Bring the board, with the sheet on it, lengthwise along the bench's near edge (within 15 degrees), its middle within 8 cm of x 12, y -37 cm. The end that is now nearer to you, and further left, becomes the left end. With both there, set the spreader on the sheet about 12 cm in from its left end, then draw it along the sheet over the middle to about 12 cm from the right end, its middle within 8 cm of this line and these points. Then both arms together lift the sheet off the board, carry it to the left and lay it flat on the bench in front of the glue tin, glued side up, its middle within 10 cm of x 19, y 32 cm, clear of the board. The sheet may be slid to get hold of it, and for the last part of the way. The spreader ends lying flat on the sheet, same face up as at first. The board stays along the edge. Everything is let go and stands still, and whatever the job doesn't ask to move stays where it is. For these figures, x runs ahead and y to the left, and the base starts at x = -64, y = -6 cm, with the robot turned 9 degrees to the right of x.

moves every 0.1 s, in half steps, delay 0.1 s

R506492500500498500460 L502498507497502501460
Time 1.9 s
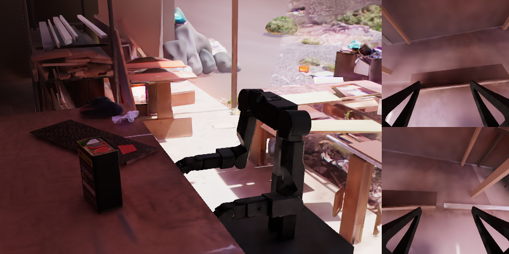C520 R456763760417553480467482593099e564740807 L501760628422550462465515592099e615740664

R513484500497494501460 L507496509496504501460
R525464501497488503460 L511488523491506501466
R536456511499486502460 L515486533487510502486
R541442515501484504460 L520484545484514503500
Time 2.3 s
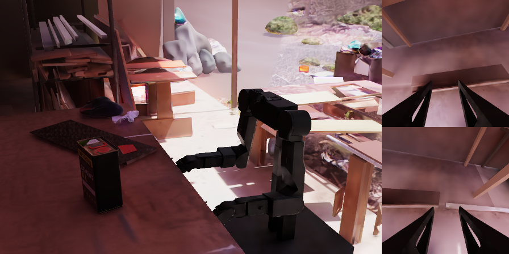C520 R460759759420554473460485590032e566739810 L502757632419546463468518593049e617740665

R543432509498482506468 L521480548482514504500
R532440512498486506487 L517484540486512503500
R527438512500486506500 L518482538486512503500
R532432505500484506500 L519476541482512504500
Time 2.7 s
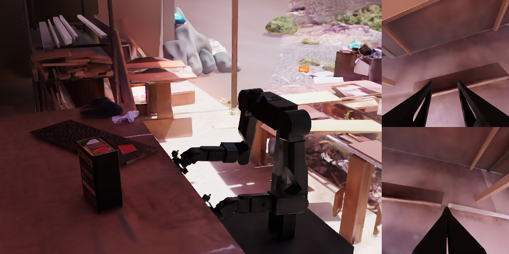C520 R468749759424553463449486585000e569737818 L504753640415539465474527593049e622740667

R533424508501484509500 L523476549482514504500
R530420500502482507500 L522476551482516504500
R522420497504482508500 L523474549480516503500
R517416495503484510500 L521474548480514503500
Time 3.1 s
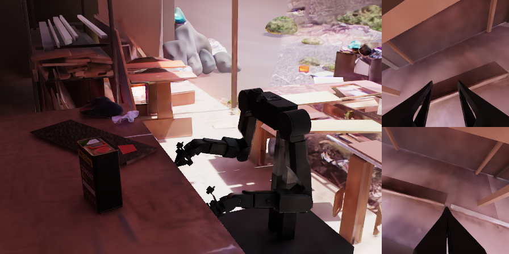C520 R474737758429553454438484577000e568734825 L507747651410531469482538591049e627740668

R510414491502486511500 L521476548482514504500
R500404483503484514500 L520476550483516505500
R497400480503484514500 L523476547482516504500
R495430490502490513500 L517488530487510502500
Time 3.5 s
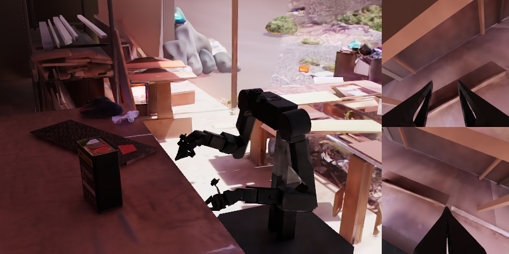C520 R476723756432553449431480570000e562731828 L510741661406523475489548587049e631739668

R497436484500490511500 L515490529487508502500
R501432479504486506500 L517484536482510502500
R493404474505484515500 L523480549484514503500
R493426485503490514500 L518486532489510502500
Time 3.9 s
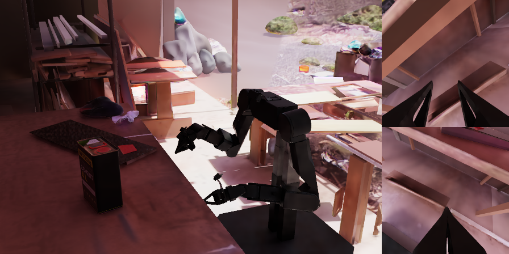C520 R477714753435553445427478565000e555729829 L511737667404519478492555583049e634739668

R500436483502490511500 L516486531489510502500
R502432477504486508500 L518482538482512502500
R495406473503484514500 L521480548482516504500
R495430483502490511500 L516488531489510502500
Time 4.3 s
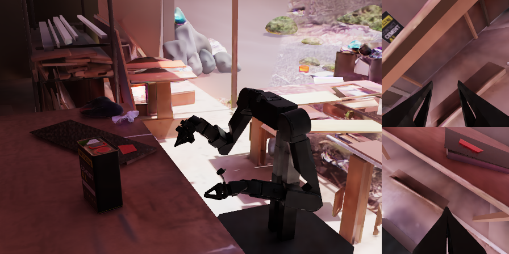C520 R476700748438552441422473557000e542724828 L514732676402513485497564577049e636738667

R497444478504490508500e440460506 L516488531487510502500
R497440467507488505500e425446502 L520482545482514504500
R489422466509488510500 L522480551482516502500
R484428458507490505500 L524478551482516504500
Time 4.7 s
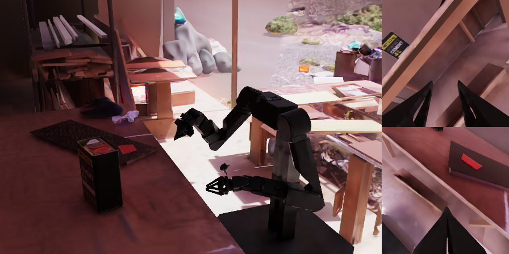C520 R476689743442553439419468549000e528715827 L516728684401509493501572570049e637737666

R482444451508492496500e415432477 L521472553481516506500
R476450449506492496500e419424483 L522480551484514503500
R474460450512494496500 L521478548483514505500
R465472449512498490500 L523478549482514504500
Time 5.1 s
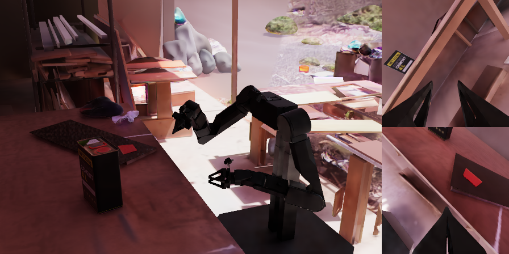C520 R473680734447560441416467542000e513702821 L519721694400503501503580560049e637737664

R468468435508496490500e432432452 L522478551482514504500
R470472425507496488500e435424451 L520476550481516506500
R465478434513500488500 L518476549481516506500
R461482432512502485500 L517474547481514506500
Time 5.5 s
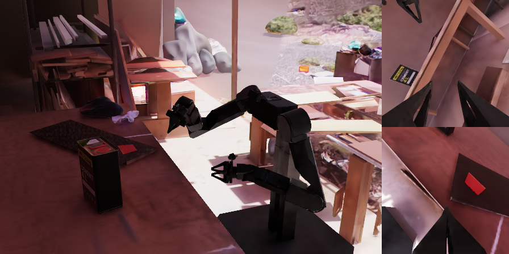C520 R467676723453569446413471539000e502690812 L523718705401502511507587548049e636737663

R479488446503498491500e466442466 L509478527490508505500
R472488456505502491500e469438469 L511474529489510507500
R464492453512506485500 L514474543481514506500
R457486448510508484500 L515468546483514506500
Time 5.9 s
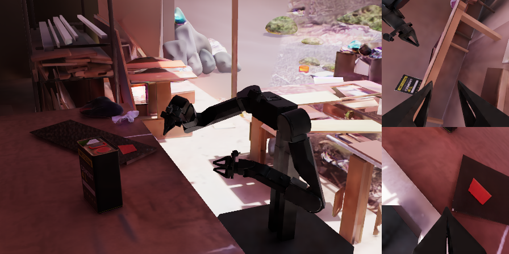C520 R462675713459577451411477539000e495679803 L526713714402500520508592539049e633737662

R465488434506508483500e472432437 L516464549481514510500
R461500439509512480500e476426438 L518464556478518509500
R461496456509512486500 L515470546485514507500
R463500455507514486500 L514460543485512512500
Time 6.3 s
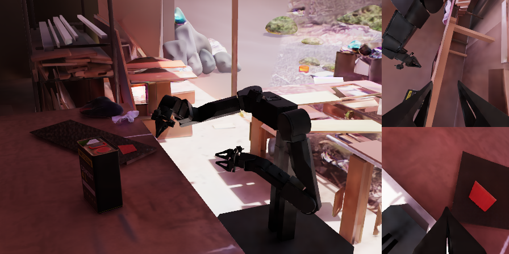C520 R456674702466584458411486544000e490667793 L529707724405499530506597525049e626738661

R460510453507518481500e490446439 L517466557480516508500
R466506458505516485500e493440449 L512460549486514510500
R464498470508516490500 L512460538490512511500
R470502472505514487500 L512474536487510506500
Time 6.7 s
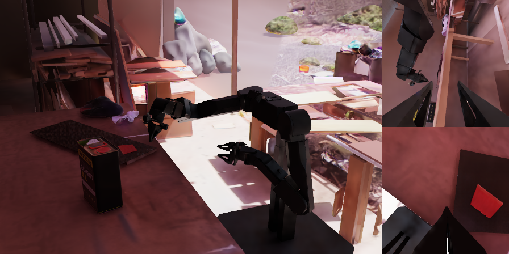C520 R449677696471590466415493553000e489659783 L532702733408500539505599512049e618739662

R476506468504512489500 L510472536489510507500
R485500477503508492500e501452473 L504472523495506507500e461500501
R485496482502508494500e501444479 L505482515495504507500
R475488493506508502500 L506488517494506504500
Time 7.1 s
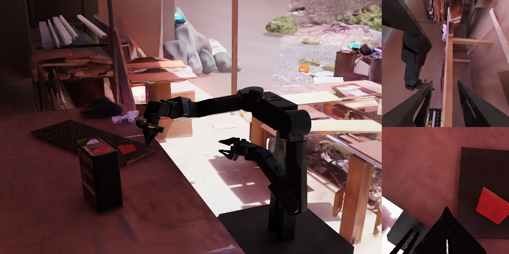C520 R447680692476593471418497558000e489654777 L533699739410499544502600507049e611739663

R481494489501508496500 L506490517493506502500
R492500480499504496500 L502484513496502505500
R496494477499502497500e506458477 L500484511496502505500
R494492483501504498500e506450479 L502492511495504502500
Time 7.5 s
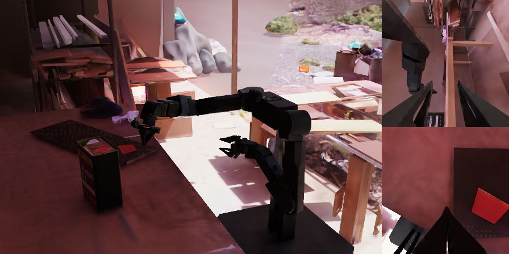C520 R445682690481594471420503561000e490649773 L534698742412501547502600502049e607739664

R481484495507506505500 L502486511496504505500
R488490487501504498500 L503488510
R497496484 L501490504
R500492487e504482489 L500494500e489498496
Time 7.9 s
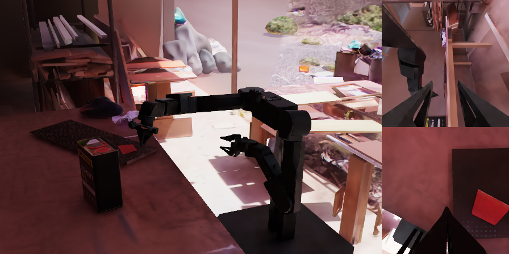C520 R442681690479595475423500564000e490644771 L535696744413501549501600501049e604739665

R502490490e504482495 L498496499e489498494
R497484497
R498484495
R498486495
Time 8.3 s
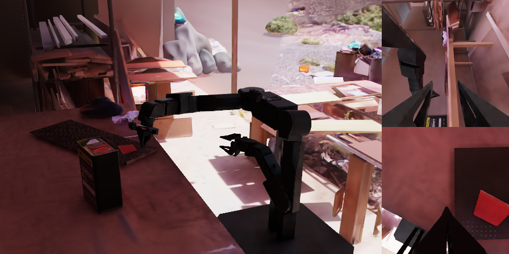C520 R443681689480595475423501563000e491643770 L535696744412500548500600500049e603739665

R498488493
R499494496
R502498494
R504500495
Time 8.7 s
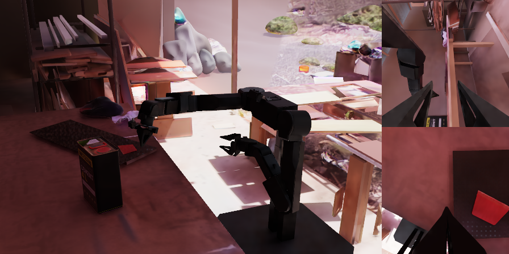C520 R442680689479594475423500564000e491642770 L535696744412500548500600500049e603739665

R502500494
hold
hold
hold
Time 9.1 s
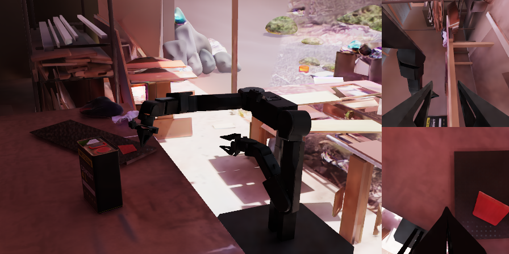C520 R442680689479594474423500563000e490642770 L535695744412500548500600500049e602739665

hold
B505498500
B509497501
B514495501
B518494501
B519493502
B519493502
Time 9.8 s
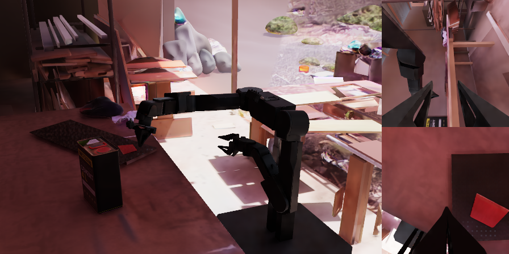C520 R439680688479594474423500563000e487642769 L531696744412500548500600500049e599739665

B519493502
B519493502
B519494501
B519494501
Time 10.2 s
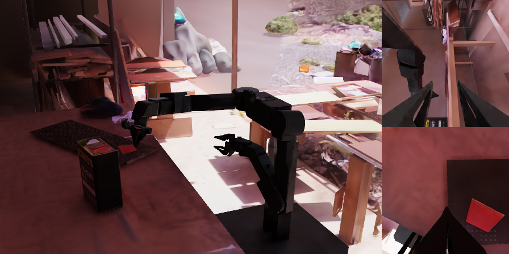C520 R434680687480594474422500563000e482642769 L526695743412500548500600500049e594739664

B519494502
B519493502
B519493502
B519493502
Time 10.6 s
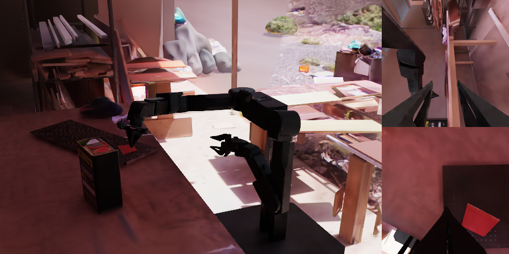C520 R429680686480594474422500563000e477642768 L521695743412500547500600500049e590739664

B519493501
B519493501
B519493502
B519493502
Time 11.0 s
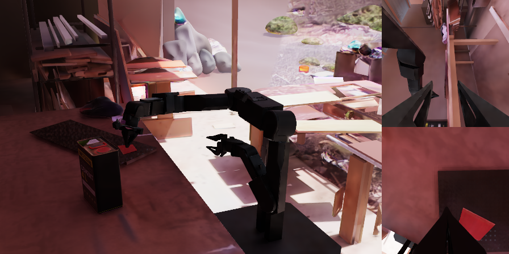C520 R424680686480594474422500563000e472642767 L516695742412500547500600500049e585739664

B519493502
B519493502
B519494502
B519494501
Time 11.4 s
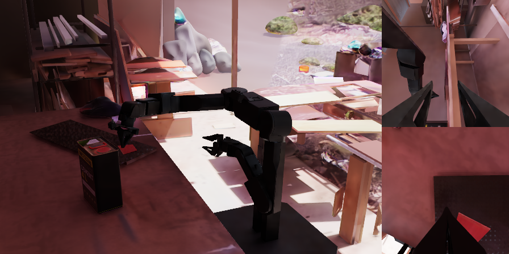C520 R420680685480594474422500562000e467642767 L511695742412500547500600500049e580739664

B519494501
B519493502
B519493502
B519493502
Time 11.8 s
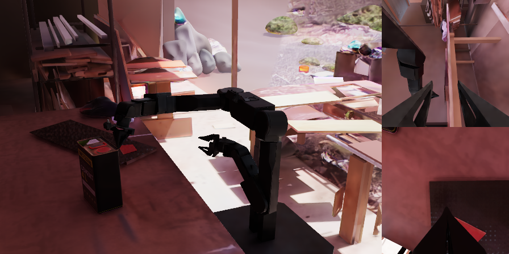C520 R415680684480594474422500562000e462642766 L506695741411500547500600500049e576739663

B519493501
B519493501
B519493502
B519493502
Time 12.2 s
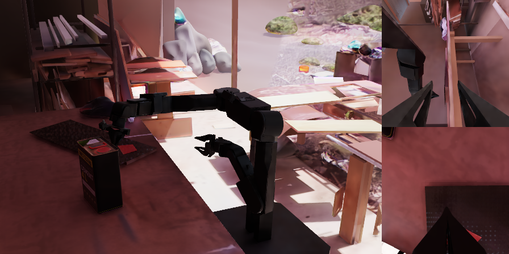C520 R410680683480594474422500562000e457642765 L501695741411500546500600500049e571739663

B518493502
B518493501
B518493501
B519494502
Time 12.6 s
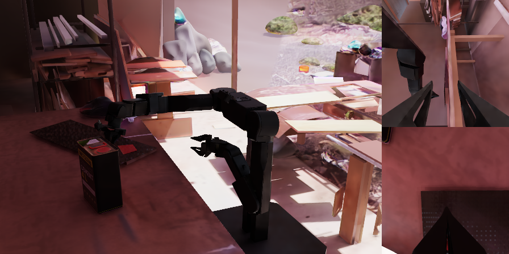C520 R405680683480594474421500562000e452642765 L497695740411500546500600500049e566739663

B519494502
B519494502
B519493502
B519493501
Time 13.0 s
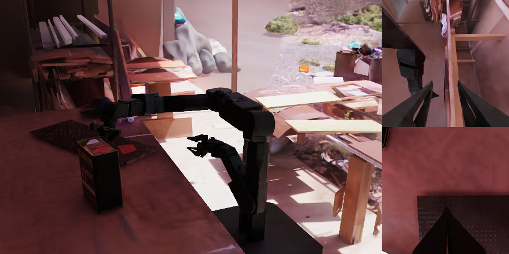C520 R401680682480594474421500561000e447642764 L492695739411500546500600500049e562739662

B519493501
B519493502
B519493502
B519493502
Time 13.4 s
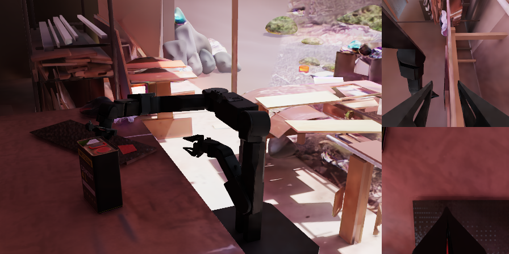C520 R396680681480594474421500561000e442642763 L487695739411500546500600500049e557739662

B519493502
B519493501
B514495501
B509497501
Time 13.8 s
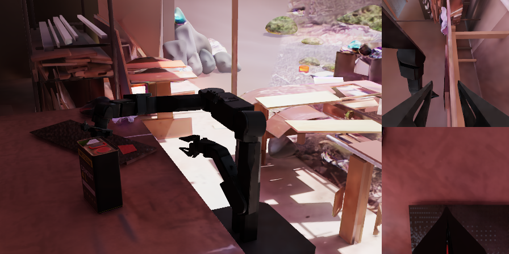C520 R392680680480594474421500561000e438642763 L482695738411500545500600500049e553739662

B505498500
hold
hold
hold
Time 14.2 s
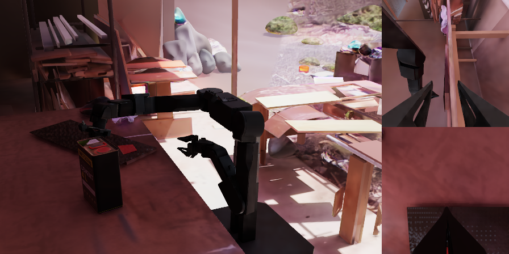C520 R390680680480594474421500561000e436642762 L481695738411500545500600500049e551739661

hold
R500512500
R501524498503500497500
R501554496509500493500
R500576496514500491500e509510462
R500590500516502487500e510512459
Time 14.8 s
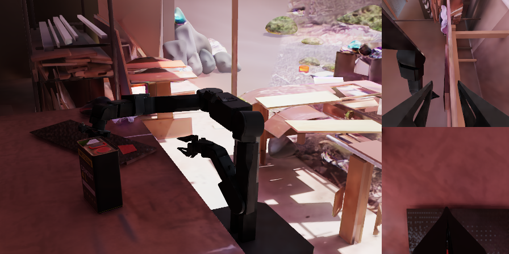C520 R391684678483596476420501560000e437642759 L481695738411500545500600500049e551739661

R492586510518504488500
R494568510513504488500
R498562510513504488500
R508548518512502487500
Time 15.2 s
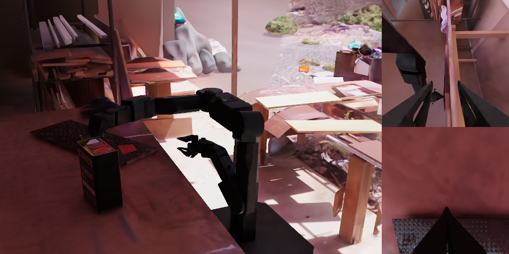C520 R390694678488598486420499560000e438643753 L481695738411500545500600500049e551739661

R514536525511504489500
R525528540513502488500e494490521
R540526551517498485500e491482533
R530512575525498491500
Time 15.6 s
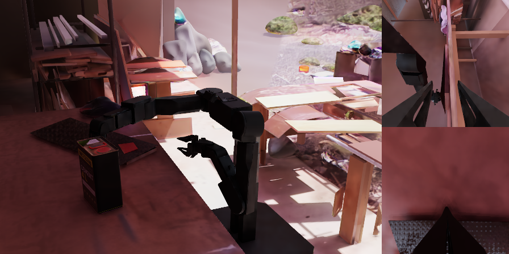C520 R396698682496600494420501560000e438642753 L481695738411500545500600500049e551739661

R537514573520498487500
R542512567515496489500
R545510570516494493500
R549510567510490496500
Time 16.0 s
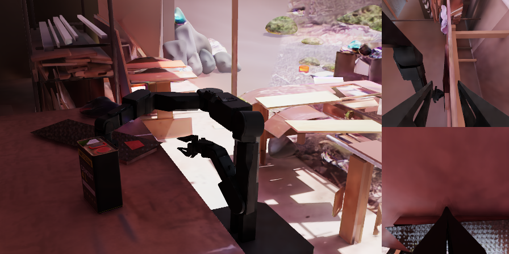C520 R404698693504600504420500560000e437637762 L481695738411500545500600500049e551739661

R552514568506488496500
R555518567506490496500e497472566
R552520562506490496500e503466551
R500500500500500500500 B500500500
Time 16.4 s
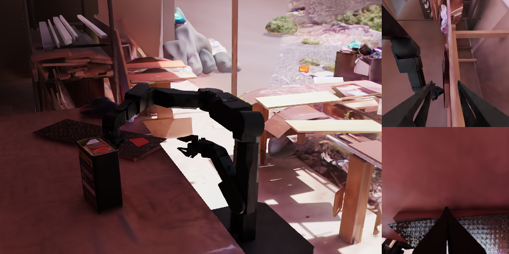C520 R411698699505600502418503557000e436633770 L481695738411500545500600500049e551739661

R500500500500500500500
R488510487492512499500
R509516504
R510518506
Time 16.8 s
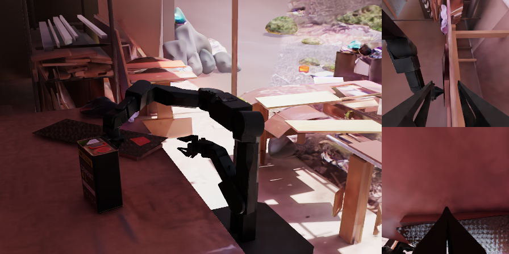C520 R410695699502600502418501558000e437630769 L481695738411500545500600500049e551739661

R510518506e493522508
R509518506
R509522506e497508501
R503514510e500500500
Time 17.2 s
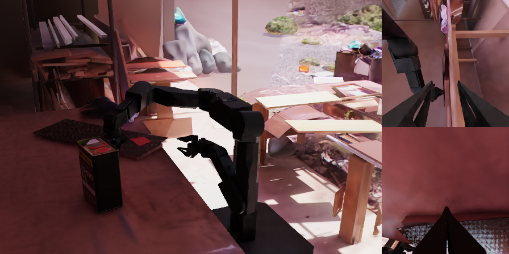C520 R412697698505600501418504557000e437631769 L481695738411500545500600500049e551739661

R495502511
R496498505
R497498503
hold
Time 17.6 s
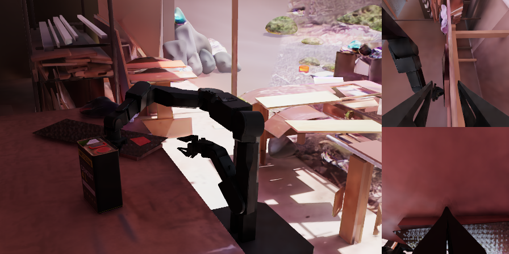C520 R411698699505600503418503558000e437631770 L481695738411500545500600500049e551739661

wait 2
R501500503
R501500507502498501500
R503502514e508472497
R506502517504496502500e512462498
R510504528509494504500
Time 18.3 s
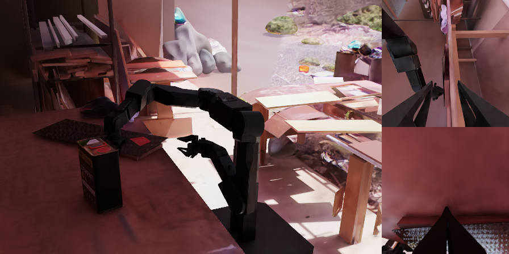C520 R412698701505600503418502557000e437629771 L481695738411500545500600500049e551739661

R517506526506494500500
R524506531507494499500
R528508537508494497500e509470515
R527512539508494497500e509468515
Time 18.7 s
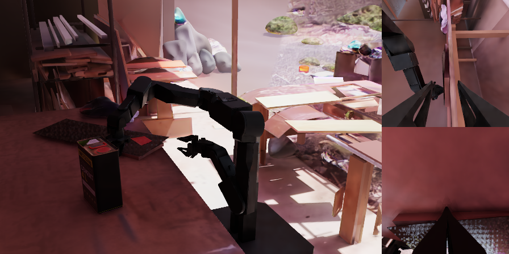C520 R415697705504600506416500554000e438625772 L481695738411500545500600500049e551739661

R500500500500500500500
R500500500500500500500
R498504488
R504506495
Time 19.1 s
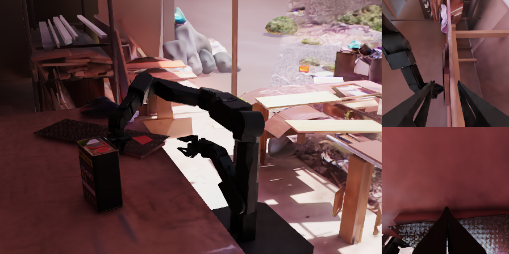C520 R415697706504600504416501554000e439622773 L481695738411500545500600500049e551739661

R505506493
R503506493e494516498
R505508493
R504514495501500498500e503498488
R505514504505500498500e503492486
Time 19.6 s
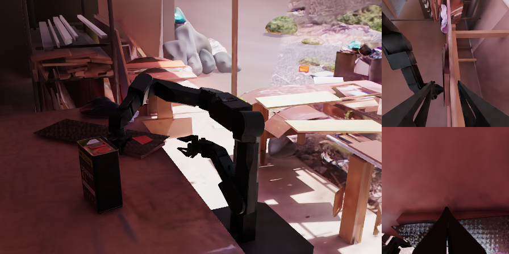C520 R416698705506600503416504554000e439622773 L481695738411500545500600500049e551739661

R501506509508500501500
R506506507508500501500
R506508511508500501500
R509508515506498500500
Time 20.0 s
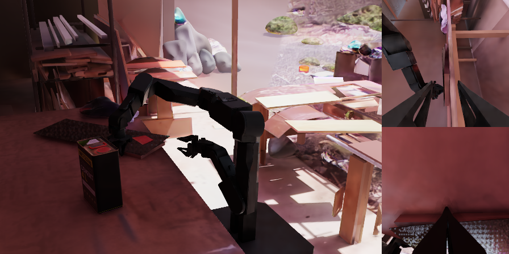C520 R416698706506600504416503555000e439622773 L481695738411500545500600500049e551739661

R513508516506496500500
R517506516506496500500
R519506516505496498500
R518506520505496498500
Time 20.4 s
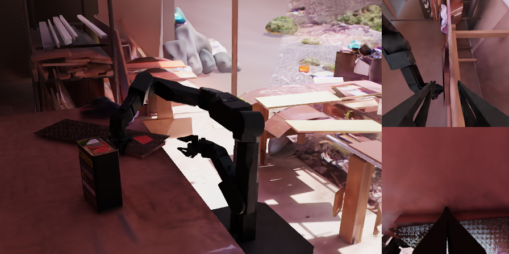C520 R417698706505600505416501554000e439621773 L481695738411500545500600500049e551739661

R517508522505496498500
R519508523505496498500
R518510525505498498500
R516510524507498499500
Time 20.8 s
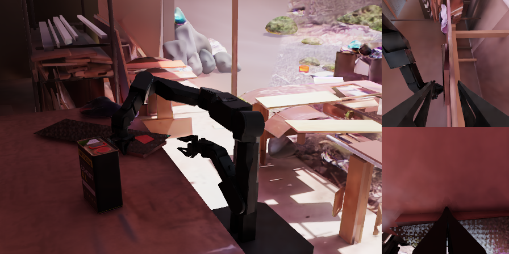C520 R419698708505600505415502553000e439620775 L481695738411500545500600500049e551739661

R515510526507498499500
R517510526508496497500
R517510526506496496500
R514512525505498498500
